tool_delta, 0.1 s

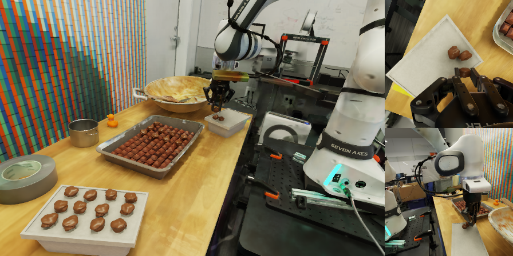R 137 314 865, 0 100 0, -99 0 -16, 24. Camera 417, 5 44 90, 99 -11 0

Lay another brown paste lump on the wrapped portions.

R500502500500500500499
